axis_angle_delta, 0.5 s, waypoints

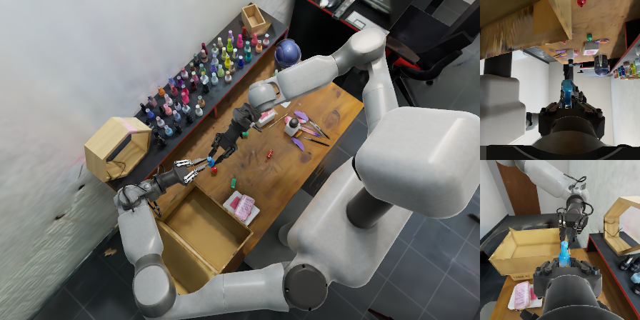R 442 79 295, 7 83 -55, 100 -8 -1, 26. L 445 87 336, -35 -92 -18, 93 -36 0, 16. Camera 172 245 1330, 18 -22 -96, -77 -63 0

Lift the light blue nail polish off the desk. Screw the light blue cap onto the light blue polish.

right position: -0.6 -0.2 0.0; rotation: 0.07 0.13 0.99 3.7; gripper: 1.3
left position: -0.5 -0.2 -0.1; rotation: 0.02 0.12 -0.99 1.7; gripper: 0.0
